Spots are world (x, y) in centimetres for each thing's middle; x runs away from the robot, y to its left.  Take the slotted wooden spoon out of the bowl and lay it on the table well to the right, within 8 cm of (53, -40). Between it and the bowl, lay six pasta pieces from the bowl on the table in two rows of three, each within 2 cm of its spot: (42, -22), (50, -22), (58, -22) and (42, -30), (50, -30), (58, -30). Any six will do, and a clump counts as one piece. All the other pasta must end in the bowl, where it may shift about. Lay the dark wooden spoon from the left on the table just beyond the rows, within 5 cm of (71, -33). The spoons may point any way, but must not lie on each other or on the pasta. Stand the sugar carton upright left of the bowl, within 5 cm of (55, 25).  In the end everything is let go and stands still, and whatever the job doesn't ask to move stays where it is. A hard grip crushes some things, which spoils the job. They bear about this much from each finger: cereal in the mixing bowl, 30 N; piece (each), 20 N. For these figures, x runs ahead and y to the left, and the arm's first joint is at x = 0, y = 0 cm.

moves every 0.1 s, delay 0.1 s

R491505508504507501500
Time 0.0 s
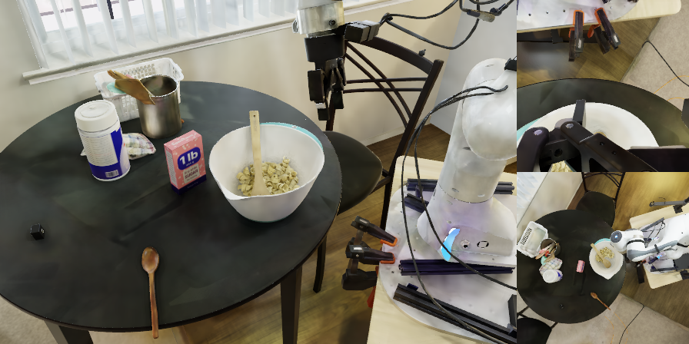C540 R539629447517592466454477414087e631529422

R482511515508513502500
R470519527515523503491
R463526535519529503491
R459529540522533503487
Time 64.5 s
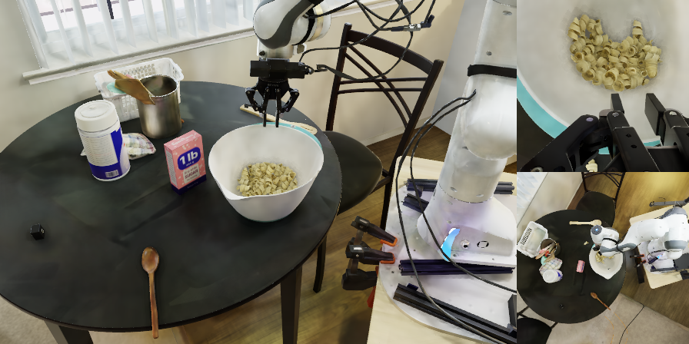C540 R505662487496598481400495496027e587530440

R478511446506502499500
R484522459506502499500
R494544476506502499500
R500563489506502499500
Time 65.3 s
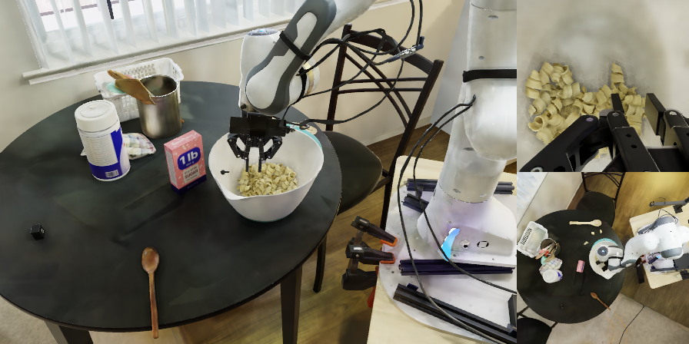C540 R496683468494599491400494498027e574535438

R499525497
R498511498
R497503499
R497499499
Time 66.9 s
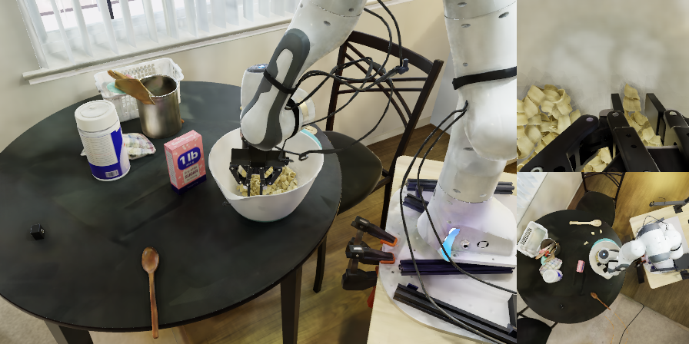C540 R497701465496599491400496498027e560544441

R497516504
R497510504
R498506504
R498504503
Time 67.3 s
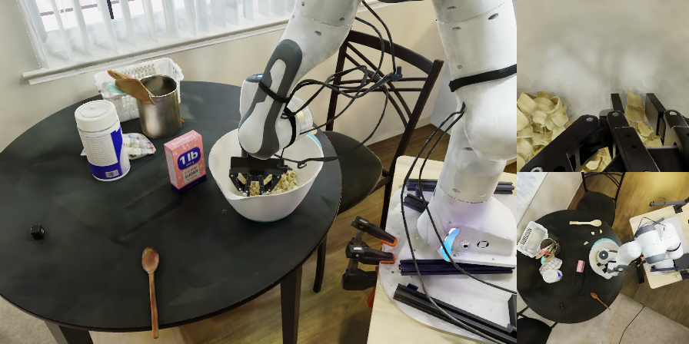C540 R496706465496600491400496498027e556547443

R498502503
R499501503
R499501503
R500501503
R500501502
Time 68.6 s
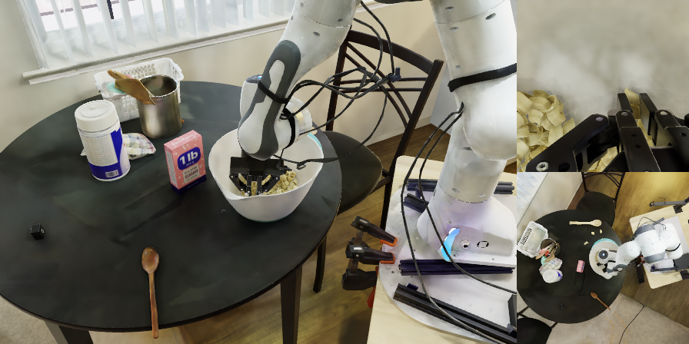C540 R496707466495599491400495499015e556548444

R508483499
R511475498
R513465499
R514458499
R509458500
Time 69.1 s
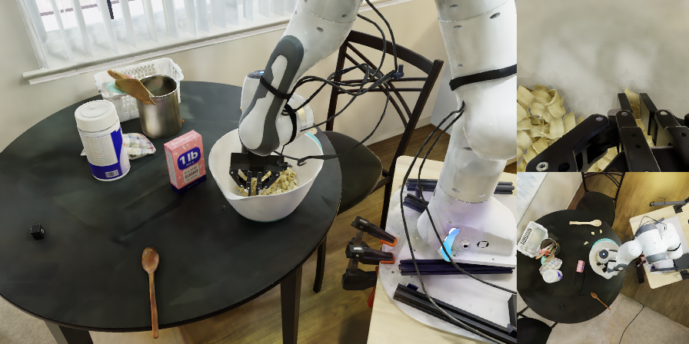C540 R496703467494599491400494500015e558545443

R504460501
R504471499
R507482497
R509490496
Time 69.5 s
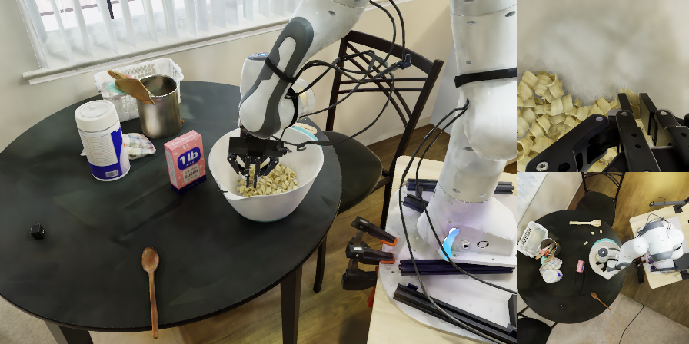C540 R494694468492599491400492500015e564541441

R510494496501500497500
R510494496501500497500
R510494496501500497500
R509494496
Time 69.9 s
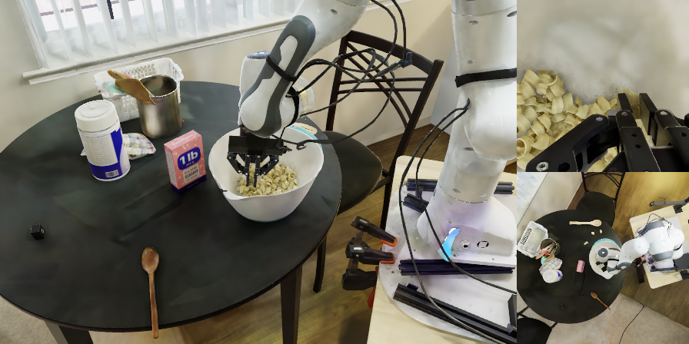C540 R495693468493599491400493499015e565540441

R506494497
R504495499
R502497500
hold
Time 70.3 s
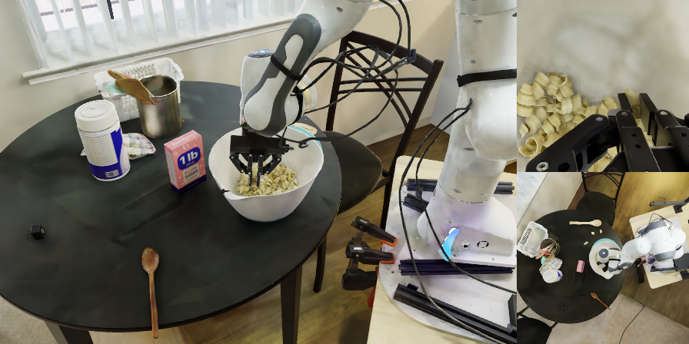C540 R497692467495600492400495499015e566539439

hold
R499502500
R498502500
R498502500
R498502500
R498502500
R498502500
R498502500
R499489504499498500500
R500476507498497500500
R501453513497494500500
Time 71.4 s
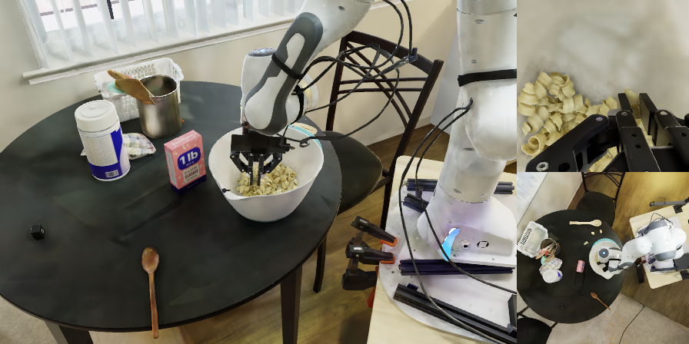C540 R497691467495600491400495499015e568538439

R502432518496492500500
R506421529495490501500
R509419538494488502500
R514431552494487502500
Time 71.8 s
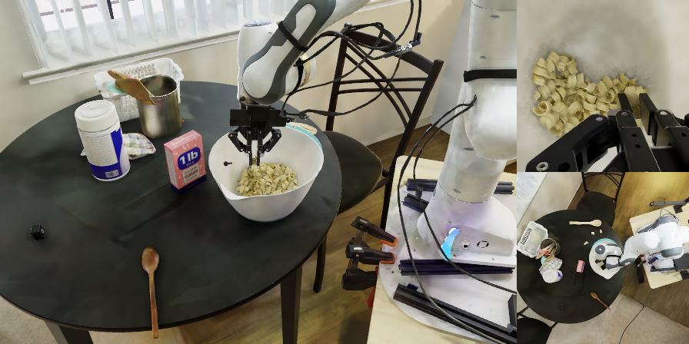C540 R497675473498599488400497493015e577534439

R516445562494486501500
R516465570494486501500
R514481576494487501500
R512500578494486500500
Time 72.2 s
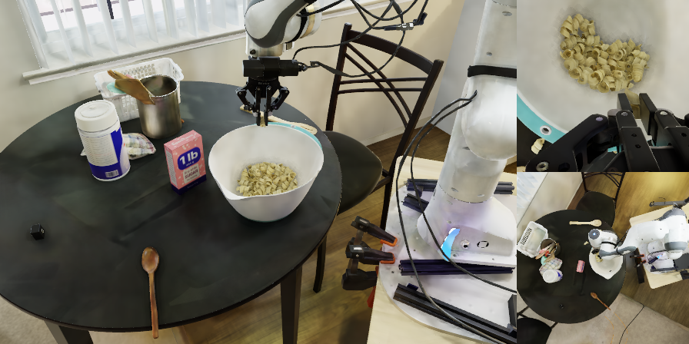C540 R503658490498598482402495482015e585531441

R509514579494486500500
R503537569493485500500
R498553559492485501500
R493571540492486502500
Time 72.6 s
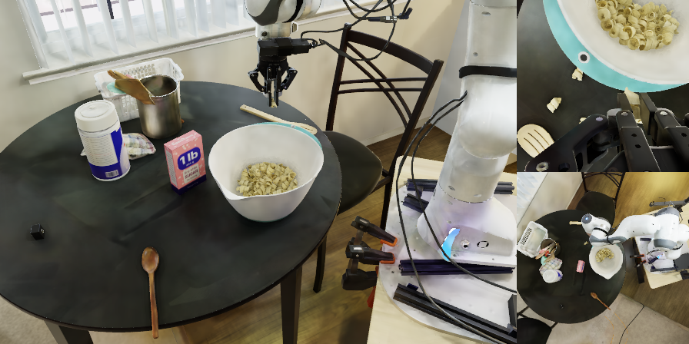C540 R509660512502598478404496471015e578536449

R490581527492487502500
R487583515493488502500
R485582510494489503500
R484571507495490505500
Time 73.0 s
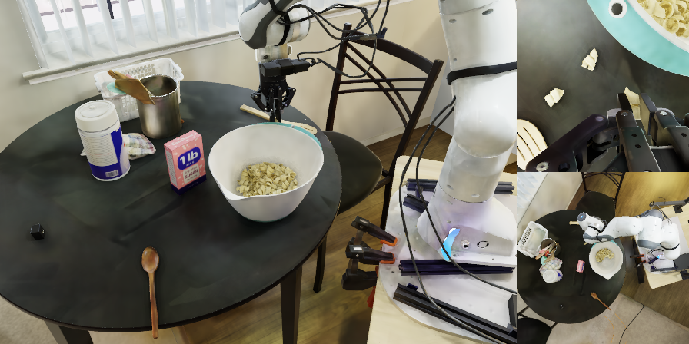C540 R511678519507596472408496461015e567546459

R485562506496492505500
R486547506497495506500
R487537505498497506500
R487529503499498506500
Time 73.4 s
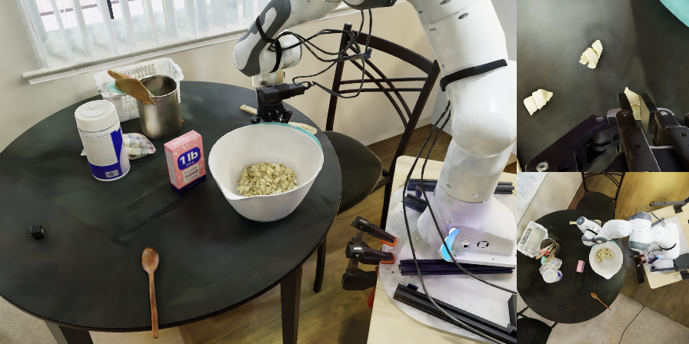C540 R511697519511594469411495454015e558557466

R488526501499499506500
R489519501499499506500
R489513502499500506500
R490508504500500506500
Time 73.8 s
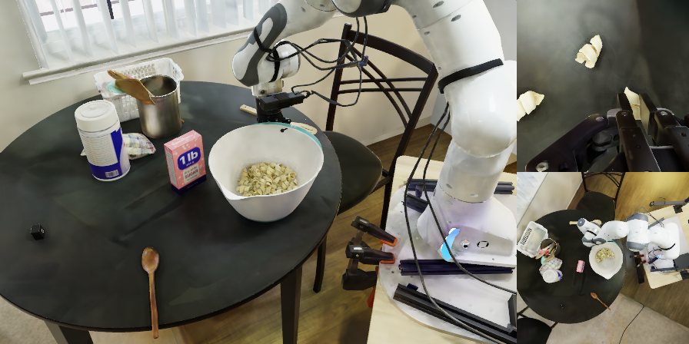C540 R510704518511594469412495452015e556561468

R490505504500500506500
R490505504499500506512
R490505503499500505512
R493505503499500504511
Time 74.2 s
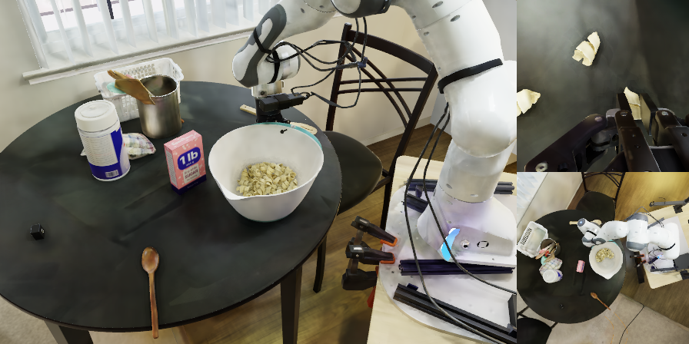C540 R509705518510594468412493452020e556562468

R495504502
R497503501
R498501500
hold
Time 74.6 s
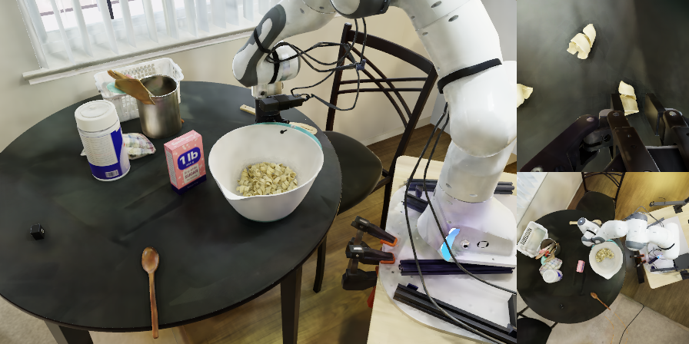C540 R508706519507594468412490453027e556563469

hold
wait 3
R503485502
R505470504
R506446508501496497500
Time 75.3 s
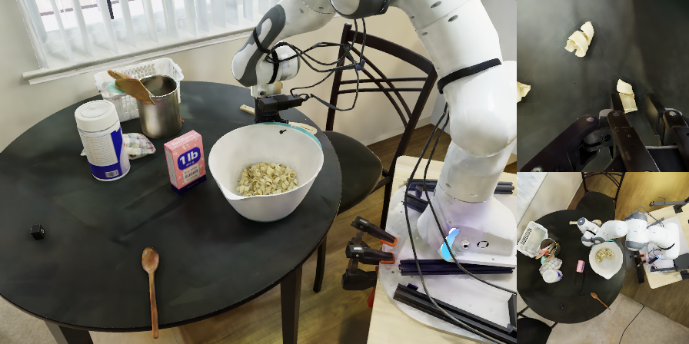C540 R507706519506595468413490452027e556562469

R508424511501493493500
R509409512502489489509
R509403511504488487509
R509410497505488485507
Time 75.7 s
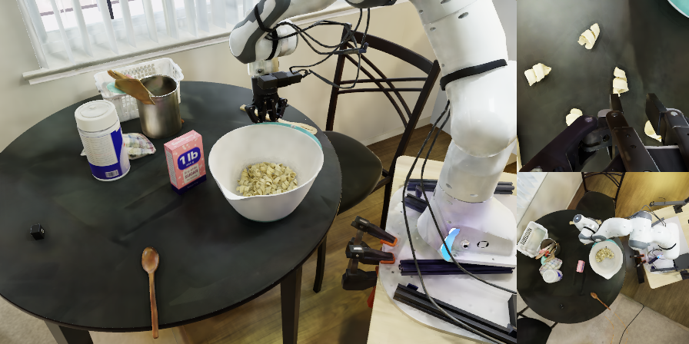C540 R507688524511594469416493446032e560556466

R510420485505487484500
R512442460506487483500
R513458442506487482500
R514476425506488483500
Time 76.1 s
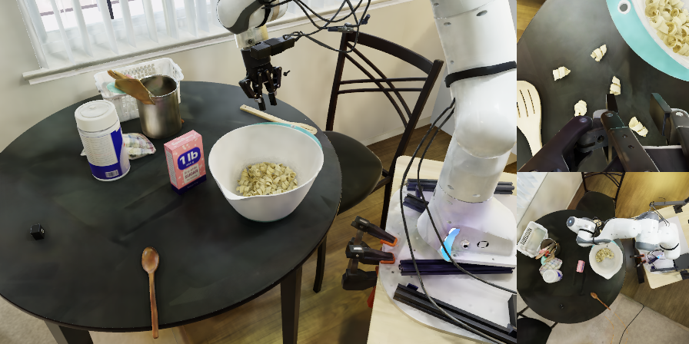C540 R506667521524594474424502435036e563549459

R517487415506488484500
R519492411506489485500
R521492412506489486500
R522492417507489487500
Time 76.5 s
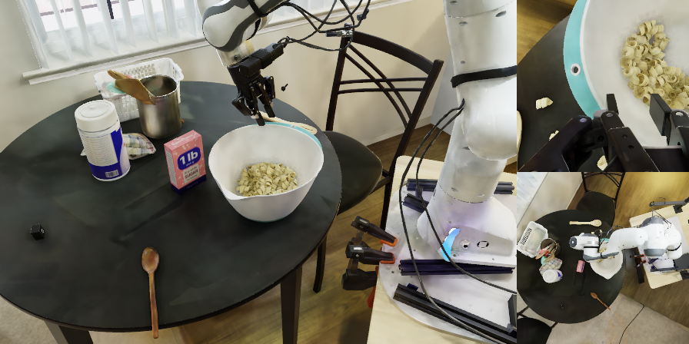C540 R505663494542589483436515425036e564543447

R522493423507489488500
R521503440507490488500
R520513455507490489500
R518534476507490489500
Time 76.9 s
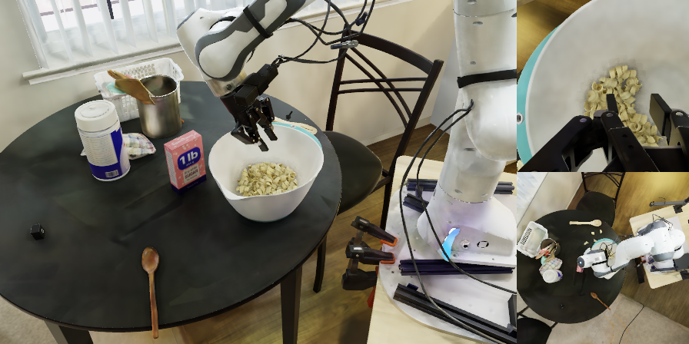C540 R507664470552585491448523418036e565540439

R515553490507490488500
R510562501507492490500
R507564506507493492500
R503552508506496494500
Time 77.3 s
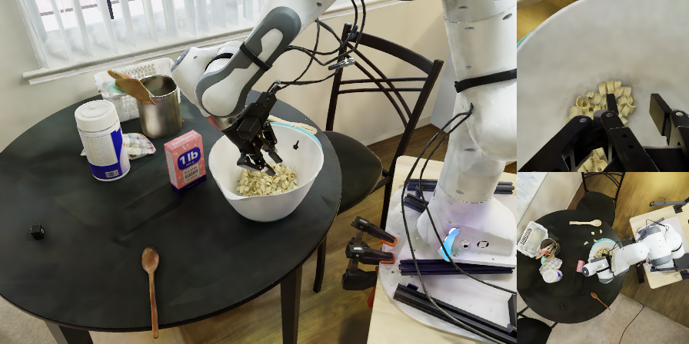C540 R511678463560580498458529414036e558545437

R499539509506497496500
R497520509506498498500
R496508509506499499500
R497499507506499500500
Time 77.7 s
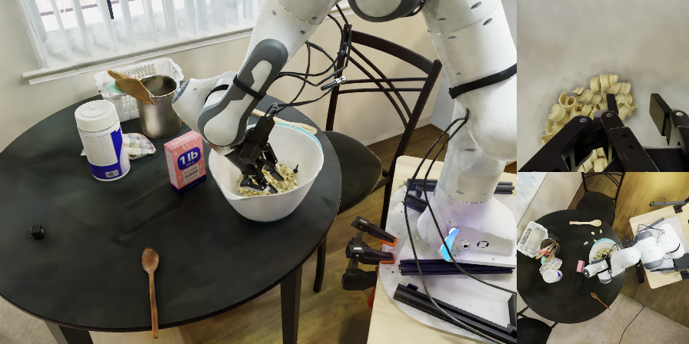C540 R512691464563578500461531413036e550552438

R498496507505499500500
R499496506505499499500
R501496506505499499500
R501497505505499499500
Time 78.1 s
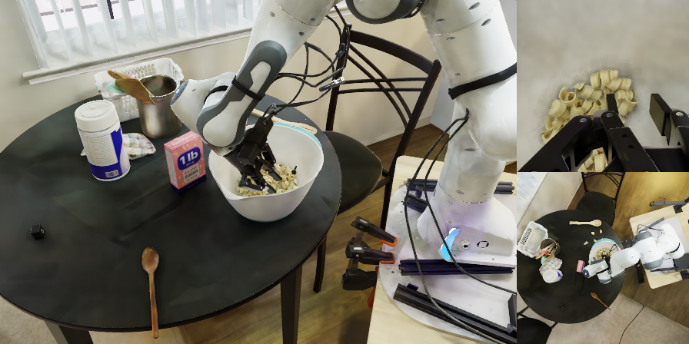C540 R511691465563578501462532414036e550552438

R501497502503500499500
R502498501
R502498501
R502498501
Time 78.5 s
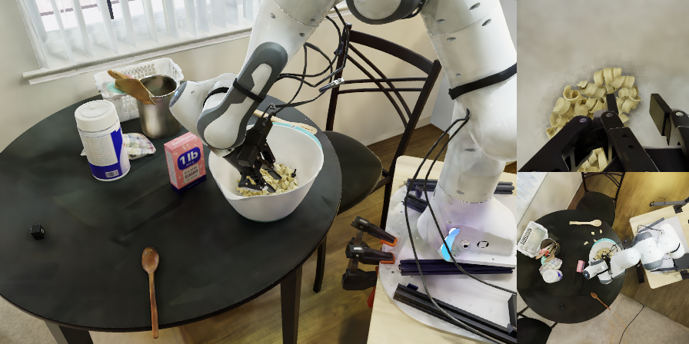C540 R511691465563578504462535415036e550552438

R502498501
R502498501
R502498500
R502498500
hold
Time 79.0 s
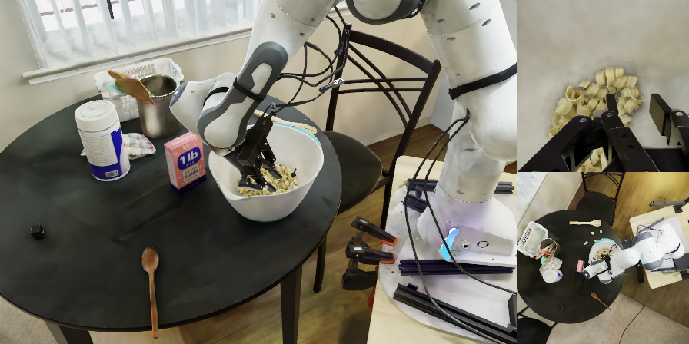C540 R511691466563577504462536415036e550552438

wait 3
R501510499
R502520500
R503530500
R504538500
R506538501
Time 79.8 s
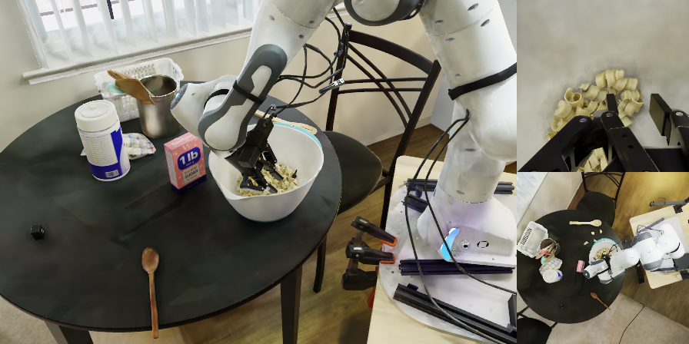C540 R512693465564577504462536415036e549554438

R508535501
R507527501
R506521501
R504516501
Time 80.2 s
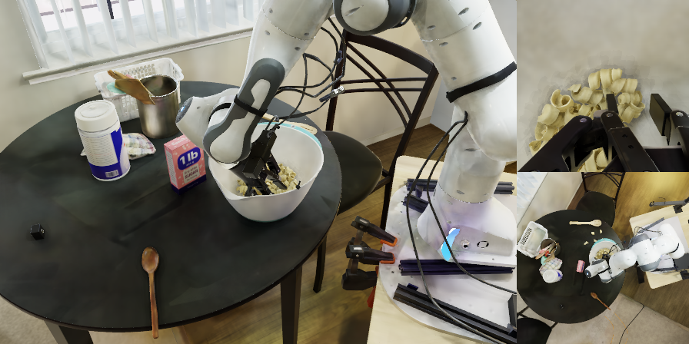C540 R515700466565576504463536414036e546557439

R502514501
R501512501
R500511501
R500511501
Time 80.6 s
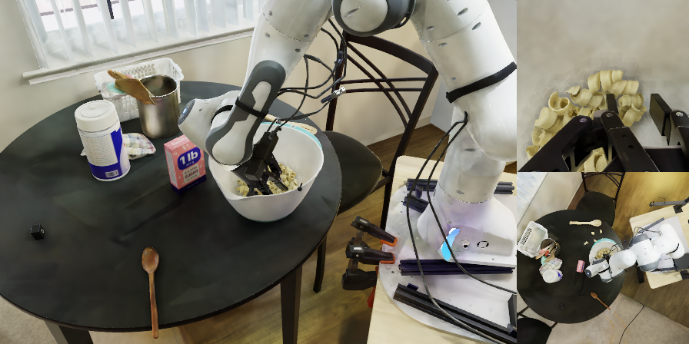C540 R516701466565576504463536415036e546557439

R500511500
R500511500
R501510500
R500507500
R500503501
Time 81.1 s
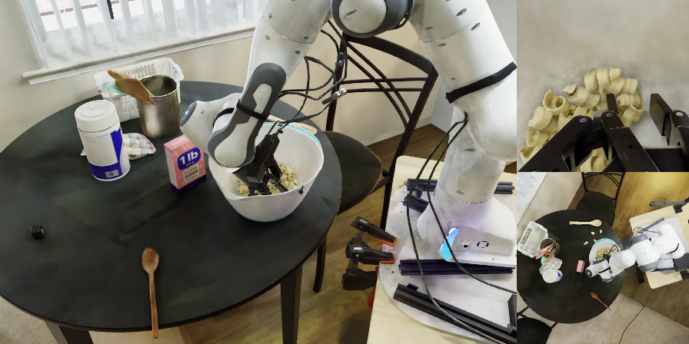C540 R516703466564577504463536414036e545558439

R499501500500501501486
R499499500500501501486
R499499499500501500489
R500498498
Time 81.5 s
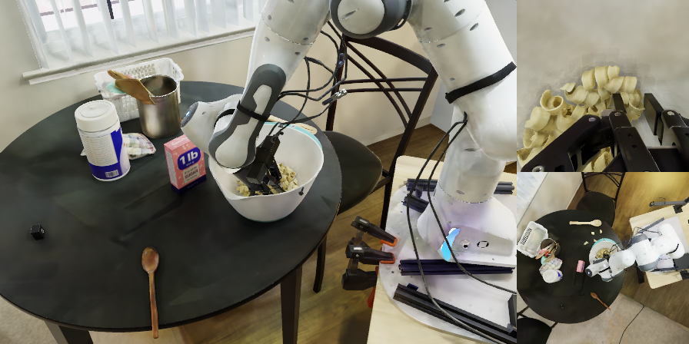C540 R516704466563577504462536415024e545558439

R499495497
R499491496
R497485495
R495479494
R496468494
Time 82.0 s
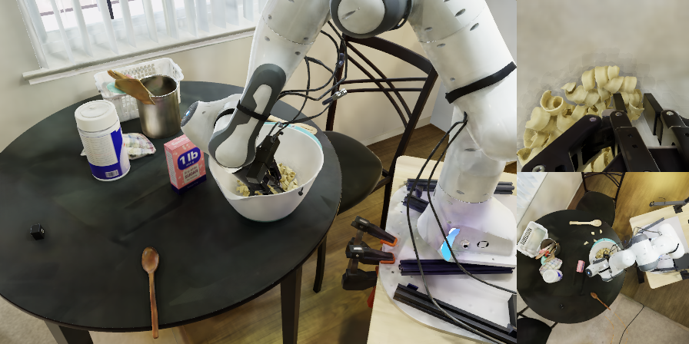C540 R515704466563578504462536415023e545558439

R498460494
R495459496
R493462498
R495472497
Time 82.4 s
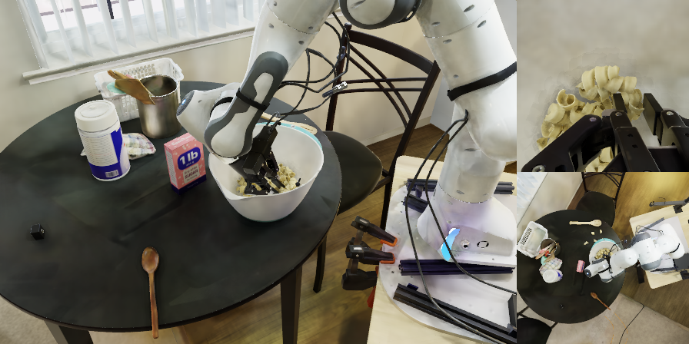C540 R514697466563578504461536415023e548555439

R498482497
R500489497
R501492496
R501492496
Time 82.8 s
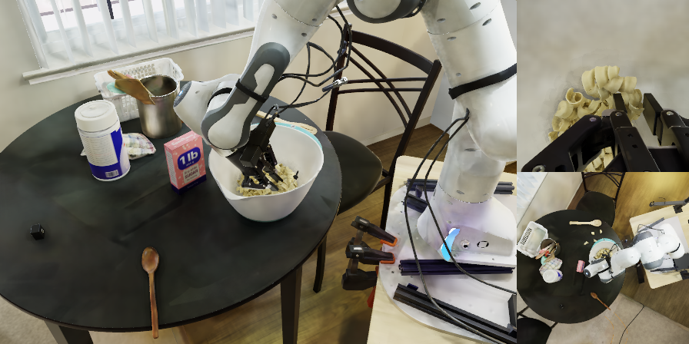C540 R512692466562578504460536415023e550552438

R501493496
R500493497
R499495498
R499496499
